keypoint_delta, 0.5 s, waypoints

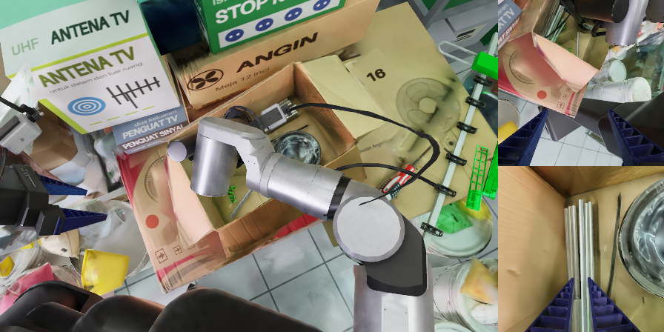R 13 731 311, 30 79 54, 51 35 -79, 20. L -252 501 87, 63 77 9, 68 -49 -55, 84. Camera 764, 0 96 28, 100 0 0

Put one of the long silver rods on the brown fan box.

R506519512502502495498499502 L500500500503498497497502502
